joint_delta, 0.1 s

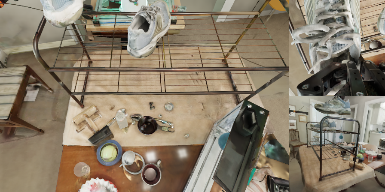R joints -8 -9 -4 -108 -2 100 3, 503 -115 529, 0 -1 -100, 26 97 -1, 10. Camera 908 65 739, -45 0 -89, 0 100 0

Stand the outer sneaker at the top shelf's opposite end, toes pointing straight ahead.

R527479502506503470372491
